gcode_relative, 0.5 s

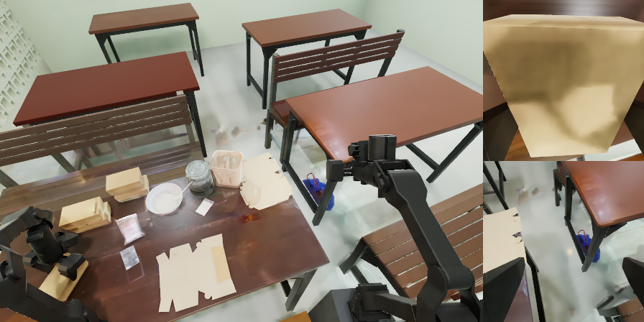R 354 -407 275, 76 -1 -65, -2 -100 -1, 86. L 165 540 46, -35 0 -94, -28 -95 11, 80. Camera -111 -55 854, 67 -2 -75, -6 -100 -3

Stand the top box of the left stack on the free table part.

T1 G91 G1 X0.0 Y0.0 Z0.0 A0.0 B0.0 C0.0 S86.0
T2 G91 G1 X0.5 Y0.2 Z-6.7 A0.0 B0.0 C0.0 S78.1
